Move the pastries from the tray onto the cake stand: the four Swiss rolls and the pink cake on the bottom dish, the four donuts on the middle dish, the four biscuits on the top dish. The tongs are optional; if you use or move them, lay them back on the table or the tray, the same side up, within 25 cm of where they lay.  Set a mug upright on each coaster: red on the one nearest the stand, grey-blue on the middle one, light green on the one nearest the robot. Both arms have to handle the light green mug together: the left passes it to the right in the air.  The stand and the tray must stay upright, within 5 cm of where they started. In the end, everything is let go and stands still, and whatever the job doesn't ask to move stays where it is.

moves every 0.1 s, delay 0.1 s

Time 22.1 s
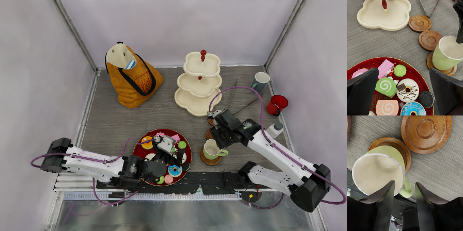C560 R546709336481591536587499550031 L492696327553523581584496446080

R525456508510504506521 L452549478490505516500
R538453512517508508530 L451548479491504516500
R543449514522508510516 L449549481491504516500
R541454515523507509522 L449546482491503516500
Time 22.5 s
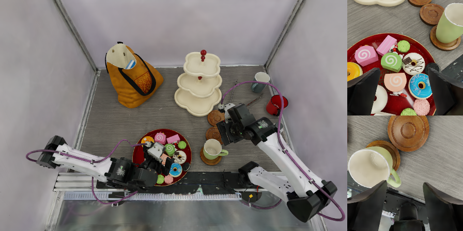C560 R557698339481585549593499536067 L481704319557536574580496440078

R537459515522505508512 L448545483492503515500
R530464515520502506516 L450542484493503515500
R526465516520501505508 L451540486494503514500
R526464517522501503506 L460533490497503512500
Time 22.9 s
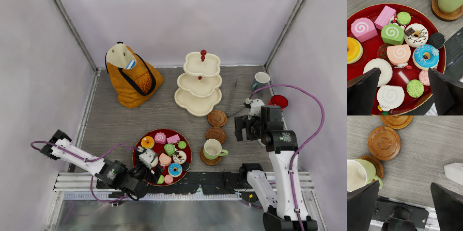C560 R572690342487575565598501518085 L471712310560548564575493434078

R527461518524502502500 L468528493499503511500
R526464516522503500500 L477520500502501508500
R524467515519503498500 L483516505504499507500
R512473513515498497500 L486513509505498506500
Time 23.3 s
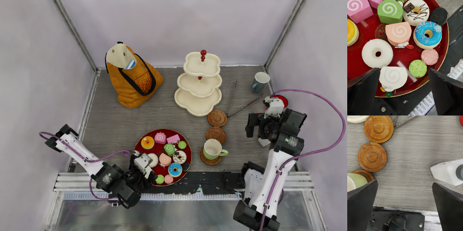C560 R584685343496565575600504503085 L466716306561554558572493431078

R503476512512495496500 L489511509506499506500
R498479511510493496500 L490510509506500505500
R498480510509494496500 L491510509506500505500
R499481509508495496500 L492508507506500504500
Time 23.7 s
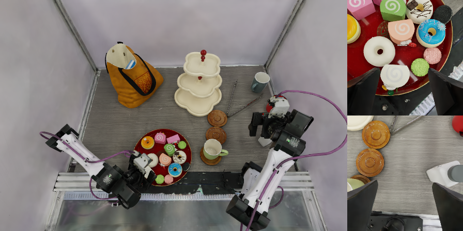C560 R584684344495563578600504504085 L464718307559555560573495432078

R500481509508495496500 L495503505504500503500
R500483508507496496500 L498500503503500501500
R500490505504497498500 L500499503
R500497503 L501498503
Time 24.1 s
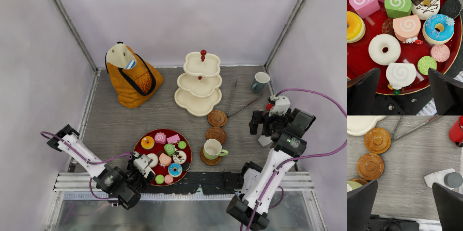C560 R584679346494558581600500508085 L463719308557555561573499432078

L501498503
L502498502
L501498501
L501498501
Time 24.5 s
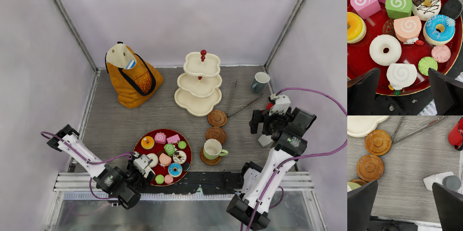C560 R584679347493557582600500509085 L463719308557554561573499432078

hold
hold
hold
hold
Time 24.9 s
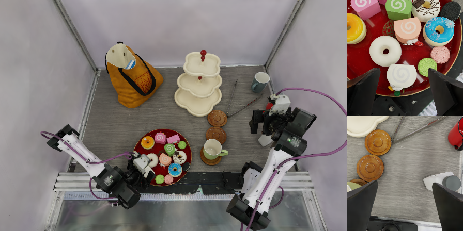C560 R584679347493557582600500509085 L463719308558554561573499432078

hold
L500509499498500501500
L500518499496499501500
L501525499496498500500
L503527496495499499500
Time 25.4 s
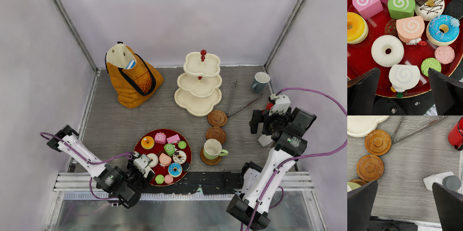C560 R584679347493557582600500509085 L462722310556554563574501433078

L505526493494500499500
L505524493495500499500
L503521493495500500500
L501520494496501501500
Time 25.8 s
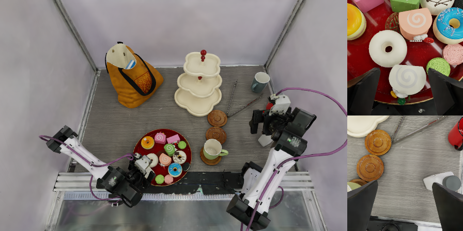C560 R584679347493557582600500509085 L462729311555554564575502434078

L501514494496501501500
L502509493496501500500
L503505492495501500500
L503504493496500500500
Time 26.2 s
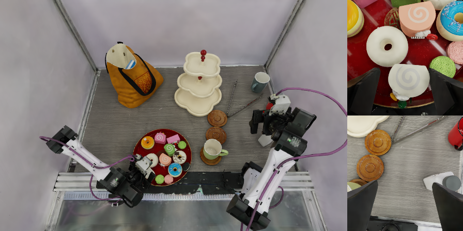C560 R584679347493557582600500509085 L461732311555554564575502433078

L502504493496500500500
L502504493496500500500
L502503494495500500494
L502502494495500499494
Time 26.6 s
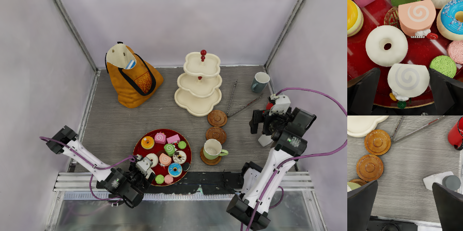C560 R584679346493558581600500508085 L462733310555555563575503433076

L502501496496500499487
L501500498498500500487
L500500499499500500487
L500499500500500500487
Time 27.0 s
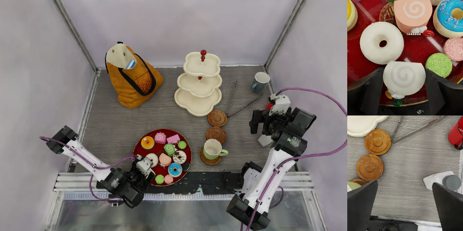C560 R584679346493558581600500508085 L462733309555557561574500433059

L500499501501500500487
L500499501501500500487
L500499501501500500487
L500499501501500500487
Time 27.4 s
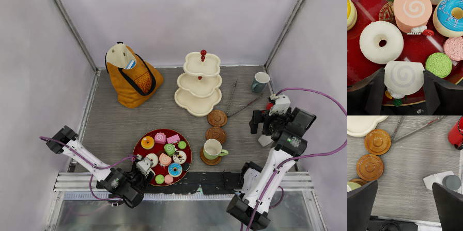C560 R584679346493558581600500508085 L462733309555557561574500433055

L500499501501500500494
L500499501501500500494
L500499501501500500494
L500499501501500500504
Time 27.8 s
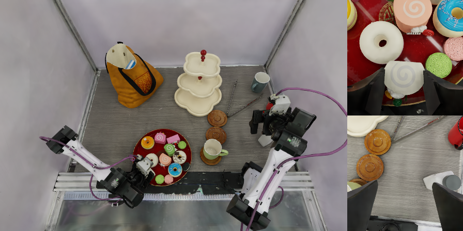C560 R584679346493558581600500508085 L462733309555557561574500433055

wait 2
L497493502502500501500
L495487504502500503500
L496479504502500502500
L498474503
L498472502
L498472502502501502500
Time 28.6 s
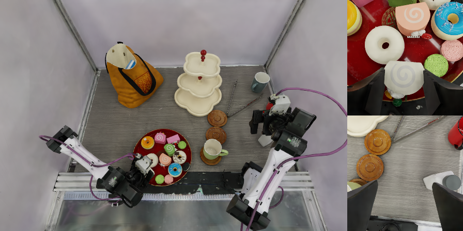C560 R584679346493558581600500508085 L462727309556557561574499433055

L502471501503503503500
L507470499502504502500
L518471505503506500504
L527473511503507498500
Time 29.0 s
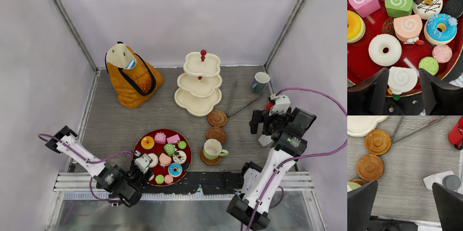C560 R584679346493558581600500508085 L464718309556556561573501432047

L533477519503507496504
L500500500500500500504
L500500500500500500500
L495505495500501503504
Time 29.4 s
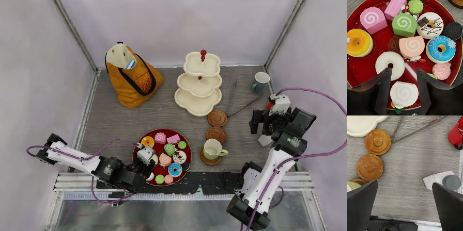C560 R584679346493558581600500508085 L467715312557555561572501431038

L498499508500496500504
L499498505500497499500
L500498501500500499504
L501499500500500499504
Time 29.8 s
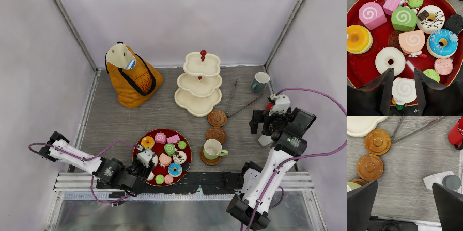C560 R584679346493558581600500508085 L466716314554555564575502434032

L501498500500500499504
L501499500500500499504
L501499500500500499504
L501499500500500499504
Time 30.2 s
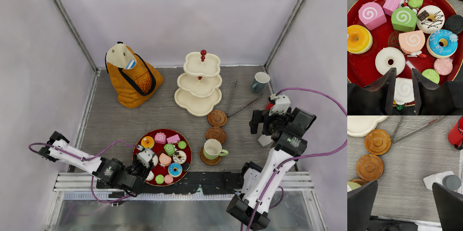C560 R584679346493558581600500508085 L466715314555555564575501434023

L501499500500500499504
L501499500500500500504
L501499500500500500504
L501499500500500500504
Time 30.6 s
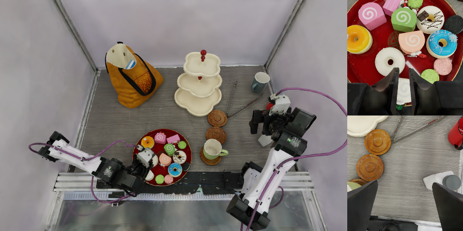C560 R584679346493558581600500508085 L466715314555555564575501434014

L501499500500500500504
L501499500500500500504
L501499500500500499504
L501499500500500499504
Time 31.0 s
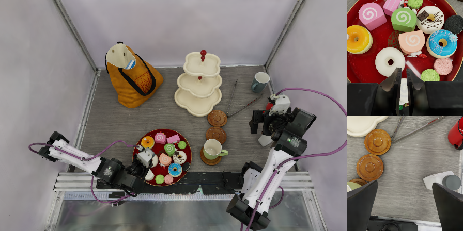C560 R584679346493558581600500508085 L466715314555555564575501434007

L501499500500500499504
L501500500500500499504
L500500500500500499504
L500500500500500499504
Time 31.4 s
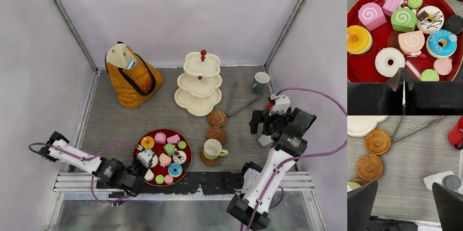C560 R584679346493558581600500508085 L466715314555554563575501434000

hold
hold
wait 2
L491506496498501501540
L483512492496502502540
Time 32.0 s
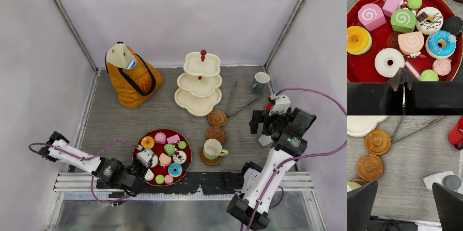C560 R584679346493558581600500508085 L466715314556554563575500434009

L481515489496504503540
L481517489497505504540
L485515494499503505536
L488511499500500504521
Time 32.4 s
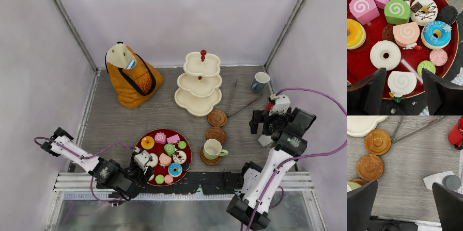C560 R584679346493558581600500508085 L464717309560556557570496429078

L490508503501498503500
L492507503501499503500
L492507503502499504500
L493507503502499504500
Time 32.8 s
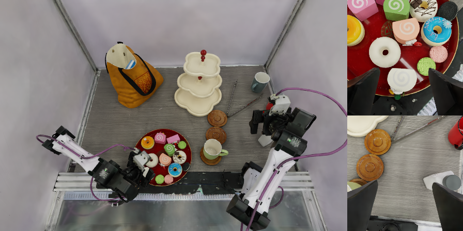C560 R584679346493558581600500508085 L463718309560557557571496430079

L494506503502500504500
L495504502501500503500
L497502501
L499500501
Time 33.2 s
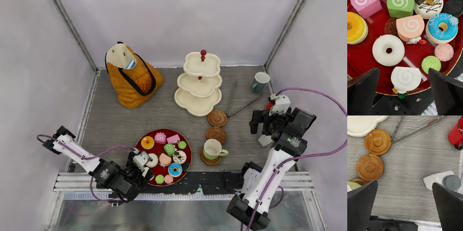C560 R584679346493558581600500508085 L461719310558557558571499430079

hold
hold
hold
hold
hold
